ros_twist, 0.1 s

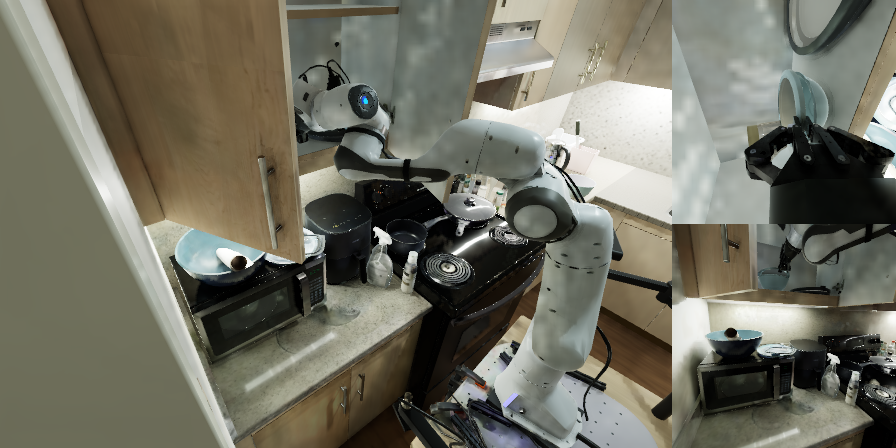R 784 220 761, 94 -2 -35, -35 0 -94, 14. Camera 0 730 1061, 60 -55 -58, -67 -74 0

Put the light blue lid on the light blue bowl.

twist: {linear: {x: 0.007, y: 0.001, z: -0.026}, angular: {x: 0.00, y: 0.00, z: 0.00}}
gripper: {position: 0.000}
